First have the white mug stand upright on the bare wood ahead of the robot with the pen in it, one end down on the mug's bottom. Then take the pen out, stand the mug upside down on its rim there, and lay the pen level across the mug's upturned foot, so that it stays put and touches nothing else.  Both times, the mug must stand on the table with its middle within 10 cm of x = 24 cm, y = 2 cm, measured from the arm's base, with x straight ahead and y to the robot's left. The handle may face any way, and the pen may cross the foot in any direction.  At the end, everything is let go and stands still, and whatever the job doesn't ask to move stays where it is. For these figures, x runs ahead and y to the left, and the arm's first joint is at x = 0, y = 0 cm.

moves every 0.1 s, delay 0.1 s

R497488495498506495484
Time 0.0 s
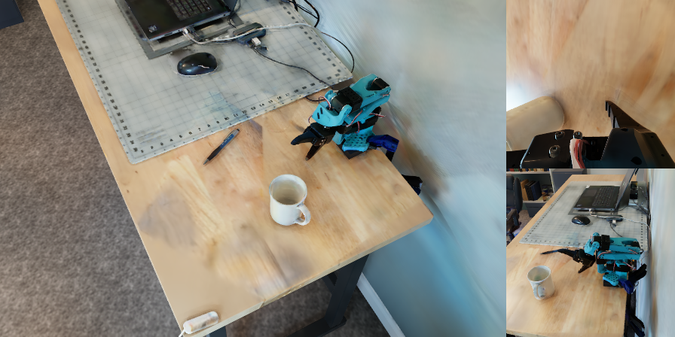C555 R530748428459586469565551557114

R493476492495514491484
R490466489494519489467
R489462488495523486475
R487467485495526485467
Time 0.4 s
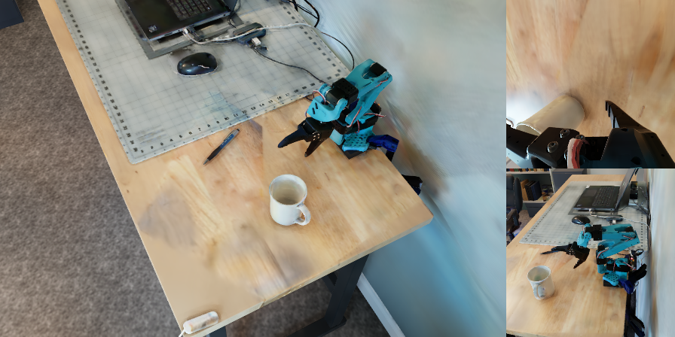C555 R527738425467591473582541539085

R485471482494529487478
R482480478494533487474
R479487475494536487484
R477495473494539487482
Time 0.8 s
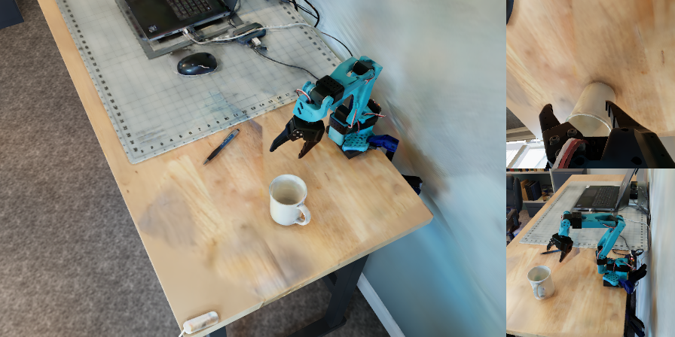C555 R521728416477595479597522494050

R475499471494542488489
R481500478496533491489
R486499485497523495494
R492498493498512498500
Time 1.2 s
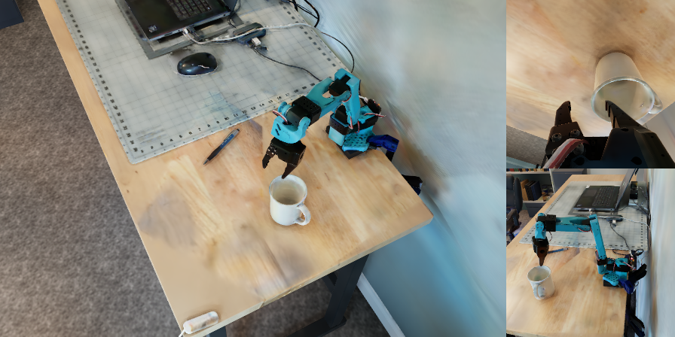C555 R513728406484597484583505445034

R497498498499503500500
R499498501
R499498501
hold
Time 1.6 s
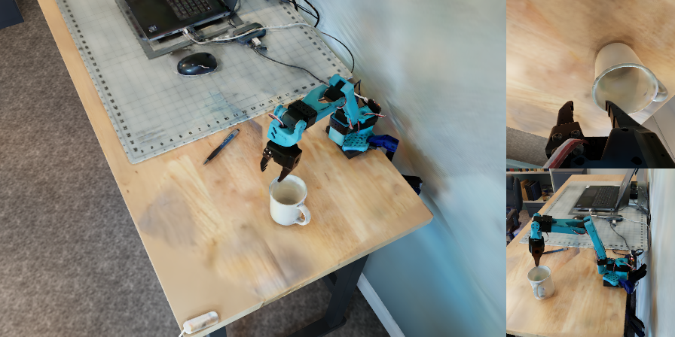C555 R512728404484597484580503440032

hold
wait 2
R498508504503502497500
R496515506505503494500
R496520505506503493494
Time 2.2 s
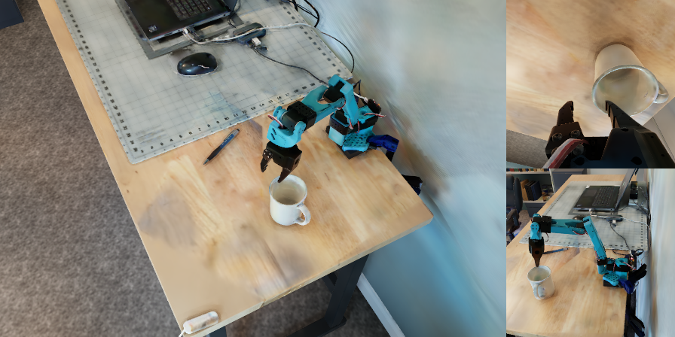C555 R512730404486598487580503440032

R496520503505503495494
R497515502503502496494
R499510503503501497500
R498505502501501499474
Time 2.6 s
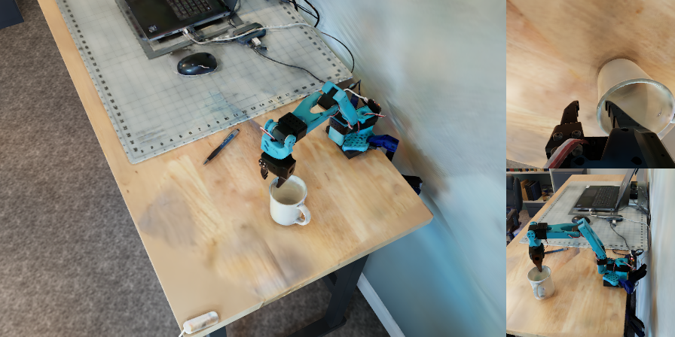C555 R511737406495600496578501438025

R498501500500501500475
R499501500500500500486
R499501501500500500494
R499501501500501501494
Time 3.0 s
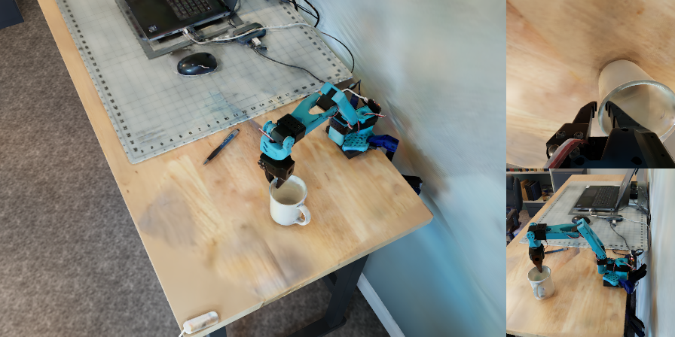C555 R511738406495600496578501438006

R499501500499501501494
R498500500
hold
hold
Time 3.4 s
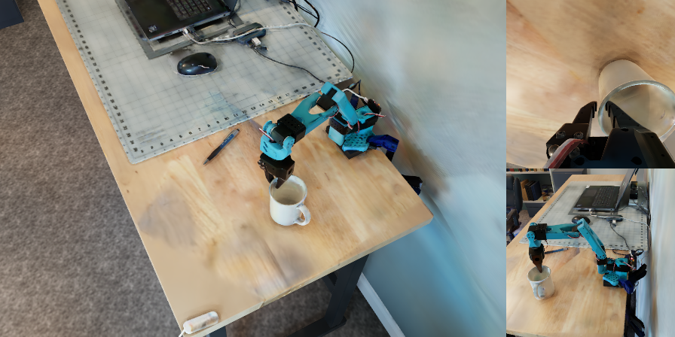C555 R511738406495600496578501438006

hold
R500490501498501503494
R500480503495502505494
R497474506493508507494
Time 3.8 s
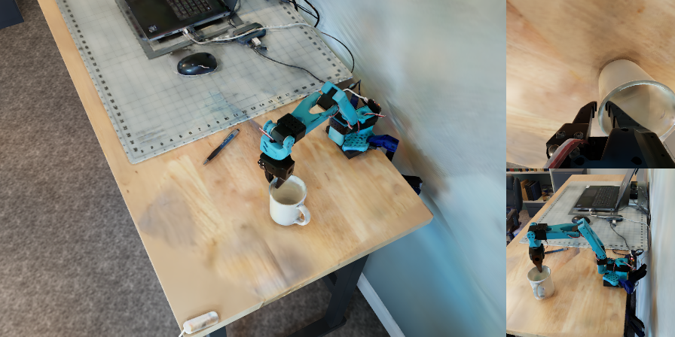C555 R511737407494600496577501437006

R493472508491513508494
R488479514492521506494
R484487519493528503494
R482491521493531502494
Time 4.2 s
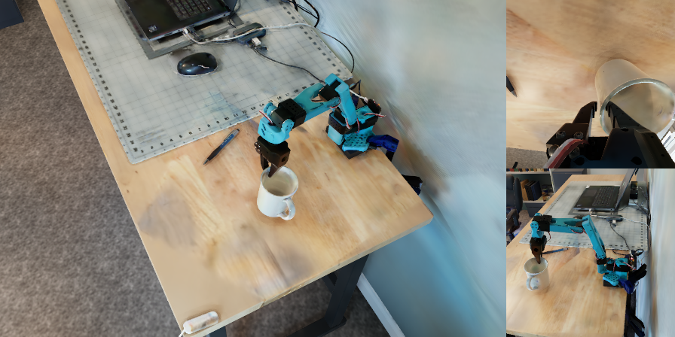C555 R507732411487599490558500419006

R483493521493532502495
R484495520495530501495
R486497520496528499495
R490503513498518498495
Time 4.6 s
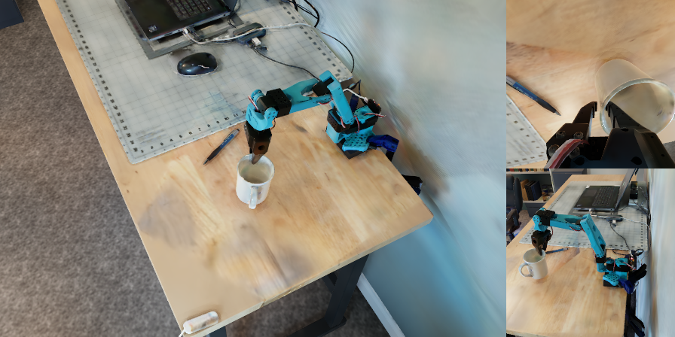C555 R500733421485599493514495401006

R494508506500510497495
R497509501501504496495
R497505498500500499495
R498503497
